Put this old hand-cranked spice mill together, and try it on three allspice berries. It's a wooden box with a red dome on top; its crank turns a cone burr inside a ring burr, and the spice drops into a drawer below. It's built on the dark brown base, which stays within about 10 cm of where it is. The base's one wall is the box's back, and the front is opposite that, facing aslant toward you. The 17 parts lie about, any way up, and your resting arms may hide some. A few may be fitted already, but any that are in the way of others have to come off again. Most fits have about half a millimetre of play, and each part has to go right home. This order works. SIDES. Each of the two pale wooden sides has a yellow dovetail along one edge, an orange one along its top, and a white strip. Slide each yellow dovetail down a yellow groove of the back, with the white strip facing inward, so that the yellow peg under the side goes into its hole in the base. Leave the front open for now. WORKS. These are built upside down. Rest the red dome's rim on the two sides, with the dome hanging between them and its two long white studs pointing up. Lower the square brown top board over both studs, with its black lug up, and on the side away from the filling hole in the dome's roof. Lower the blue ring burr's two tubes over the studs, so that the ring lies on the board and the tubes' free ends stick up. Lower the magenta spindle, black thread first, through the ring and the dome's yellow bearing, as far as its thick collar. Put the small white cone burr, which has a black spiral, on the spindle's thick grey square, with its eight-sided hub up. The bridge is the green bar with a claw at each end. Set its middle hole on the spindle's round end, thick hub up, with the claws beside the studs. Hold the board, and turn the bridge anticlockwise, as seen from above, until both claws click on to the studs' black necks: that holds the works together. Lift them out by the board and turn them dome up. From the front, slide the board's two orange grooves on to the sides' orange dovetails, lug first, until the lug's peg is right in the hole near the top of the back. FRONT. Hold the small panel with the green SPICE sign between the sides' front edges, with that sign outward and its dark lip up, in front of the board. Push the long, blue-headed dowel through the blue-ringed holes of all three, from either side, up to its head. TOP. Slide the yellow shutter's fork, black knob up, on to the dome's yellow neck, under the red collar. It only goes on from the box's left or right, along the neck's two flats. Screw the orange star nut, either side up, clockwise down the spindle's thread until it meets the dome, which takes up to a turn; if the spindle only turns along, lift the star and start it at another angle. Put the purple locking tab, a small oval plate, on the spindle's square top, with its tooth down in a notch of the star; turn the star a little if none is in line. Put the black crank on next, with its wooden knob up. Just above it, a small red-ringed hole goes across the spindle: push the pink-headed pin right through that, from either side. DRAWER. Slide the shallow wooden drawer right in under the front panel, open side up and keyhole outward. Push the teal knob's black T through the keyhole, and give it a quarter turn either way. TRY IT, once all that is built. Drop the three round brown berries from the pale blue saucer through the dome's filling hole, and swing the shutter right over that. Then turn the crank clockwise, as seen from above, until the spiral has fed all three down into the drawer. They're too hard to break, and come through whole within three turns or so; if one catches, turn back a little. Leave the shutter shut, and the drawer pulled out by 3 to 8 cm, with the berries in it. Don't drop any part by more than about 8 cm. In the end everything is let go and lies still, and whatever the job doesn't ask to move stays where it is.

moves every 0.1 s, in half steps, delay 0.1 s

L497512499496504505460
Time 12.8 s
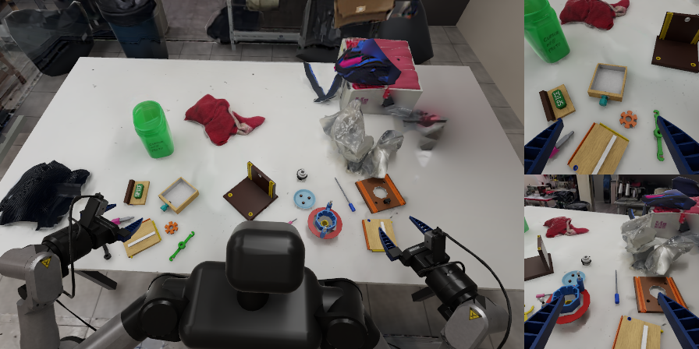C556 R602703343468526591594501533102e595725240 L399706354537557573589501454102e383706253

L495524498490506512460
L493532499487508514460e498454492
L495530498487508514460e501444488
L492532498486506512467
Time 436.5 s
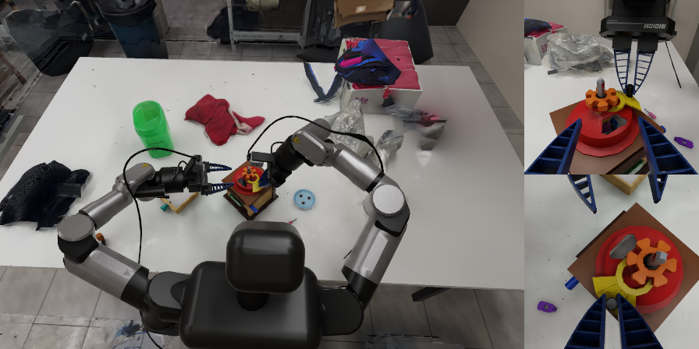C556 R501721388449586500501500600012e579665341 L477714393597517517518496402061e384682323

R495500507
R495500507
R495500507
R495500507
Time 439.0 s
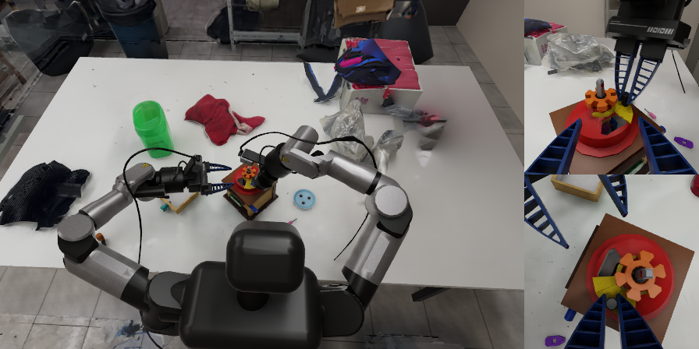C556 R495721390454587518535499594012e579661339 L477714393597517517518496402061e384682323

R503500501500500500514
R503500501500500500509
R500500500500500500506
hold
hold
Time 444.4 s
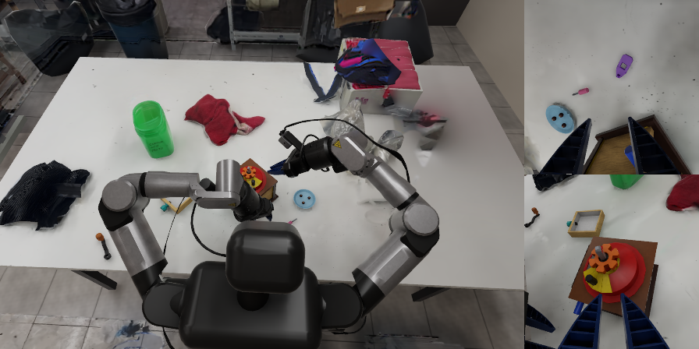C556 R509709395426565517544527586020e598672330 L505733359534594505407534483040e417665345

R506498503497502506500 L509520491502516512500
R507498505496502509500 L513524486503520514500
R507498505498502505500 L508516494503512510500
R507498505497504504500 L504516495503512510500
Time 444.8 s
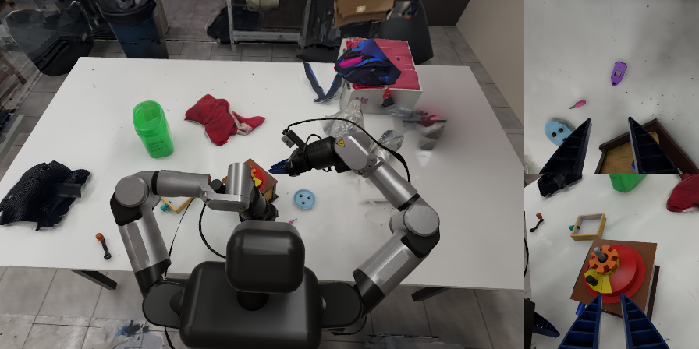C556 R510708396423562517544531584020e599673330 L507737356526597504404526495040e424667349

R505498504497502506500 L504520495502516512500
R507498505497502506500 L507522492500516513500
R507500505498502505500 L506518494501512511500
R505498504498502505500 L506516494503512510500
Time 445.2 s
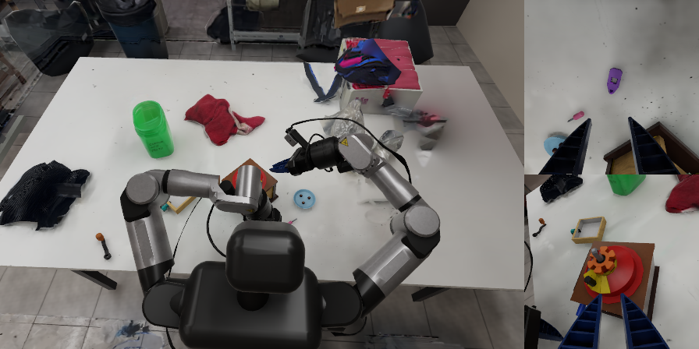C556 R511708396421560517543534583020e600674330 L508741355519598502402519506040e429667351

R505498504 L505516497503512510500
R505498504497502504500 L504516498500512509500
R506498503 L502514499500510509500
R506500503497502504500 L501514497500508509500
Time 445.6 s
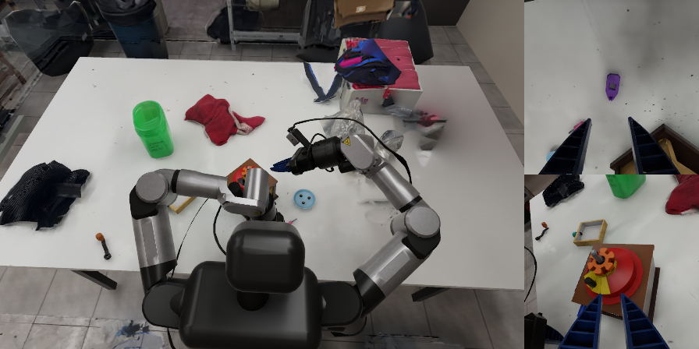C556 R512707397420558517543536583020e600675330 L509743354514599502402513514040e434668352

R504498503e504514500 L503512496501508506500
R504500503 L502508499500506504500
R501500502497500504500 L501508502500504504500e514490497
L500510500501504506500e516488496
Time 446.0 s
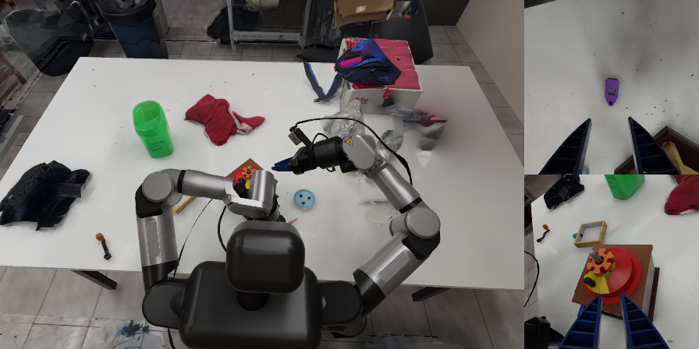C556 R513707397419557517543537582020e601676330 L509745353510600501402510519040e438668352

R501500502499502503500 L502510499501506506500
R503500501 L502508499500506504500
R504500500497502504500 L500508500500506504500
R504498503 L499510498500506504500
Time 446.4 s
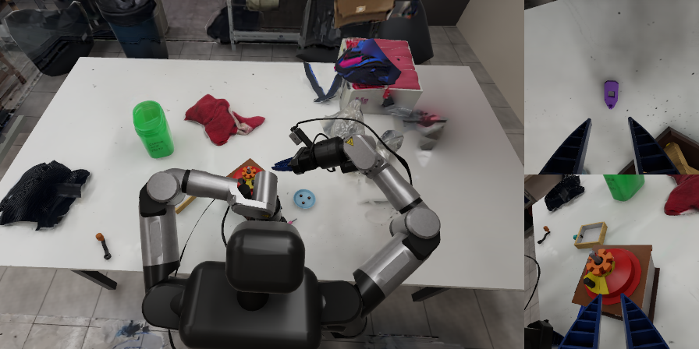C556 R513707397419556517543538582020e601677330 L510747353507600501403506523040e441667352

R505498504 L501510497500504504500
R502498504 L500510500499504507500
R501498502500500504500 L501510502499506507500
L500510500500506504500
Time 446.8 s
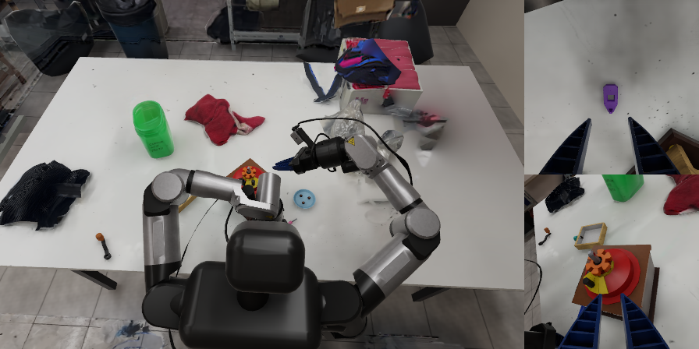C556 R514707398418555517543540581020e601677330 L510749352503600500404503527040e443668352

R504498503 L499508498500506504500
R501496502 L500506500e512492496
Le507490496
hold
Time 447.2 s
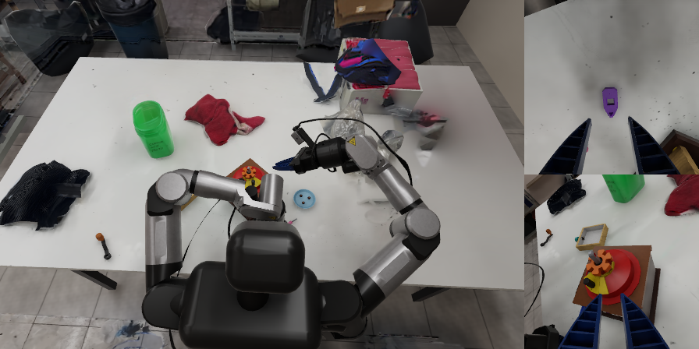C556 R514707398418554517543540581020e601678329 L510750352501600500405501530040e445668352

hold
hold
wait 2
L500508500
L500516500
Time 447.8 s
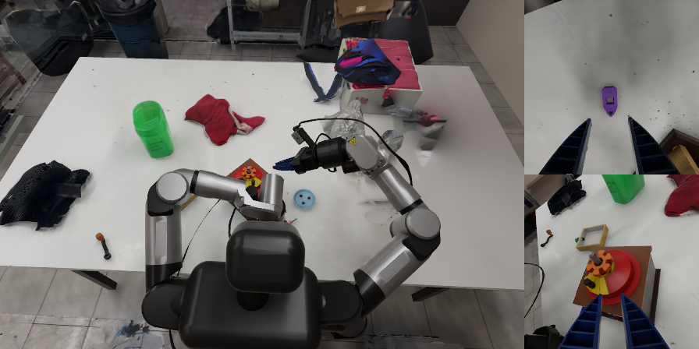C556 R514707398417554517543540581020e601678329 L510750352501600500405501530040e446668352

L500520500
L499520498
L499518498
L497516499
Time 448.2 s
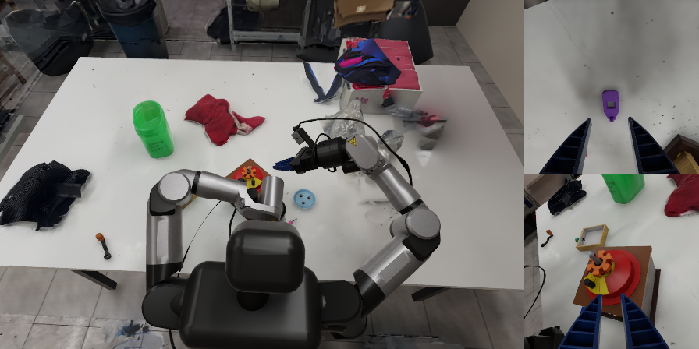C556 R514707398417554517543540581020e601678329 L511754352501600500404501530040e446669353

L497514499
L499512498
L500510500
L500510500
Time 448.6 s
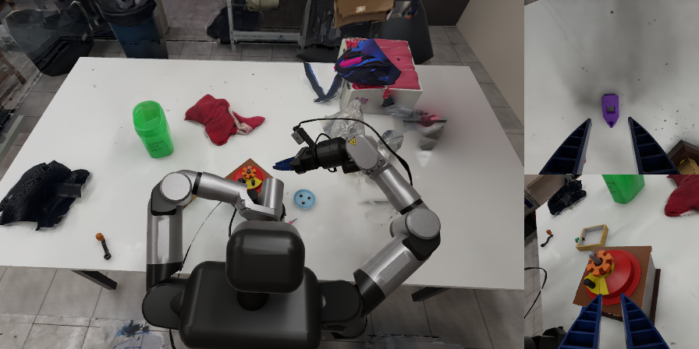C556 R514707398417554517543540581020e601678329 L511756352501600500404501530040e446670353

L498510501
L498510501
L499510498
L499510498
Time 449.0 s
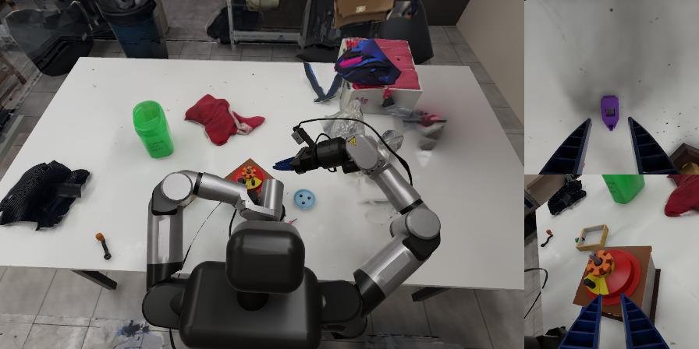C556 R514707398417554517543540581020e601678329 L511758352501600500404501530040e447671353

L499510498
L498512501
L499512498
L499510498
